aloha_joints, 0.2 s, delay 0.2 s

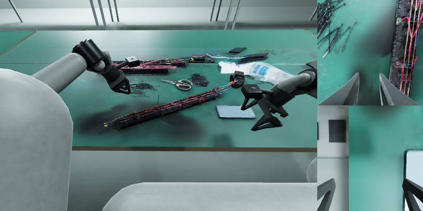R joints 25 88 41 -137 26 24 -79, 414 -249 110, 0 42 -91, 100 0 0, 90. L joints -34 50 -27 -111 5 56 -63, 563 195 112, 21 -37 -91, -88 -48 0, 27. Torso joints 560. Base. Camera 63 58 524, 70 1 -71, 0 -100 -1
[-0.592, 0.876, -0.469, -1.931, 0.081, 0.983, -1.106, 0.30, 0.444, 1.541, 0.720, -2.397, 0.453, 0.415, -1.371, 1.00, 0.560, 0.000, 0.000, 0.000]

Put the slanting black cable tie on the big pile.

[-0.592, 0.876, -0.469, -1.931, 0.081, 0.983, -1.106, 0.30, 0.444, 1.541, 0.720, -2.397, 0.453, 0.415, -1.371, 0.99, 0.560, 0.019, -0.005, 0.000]
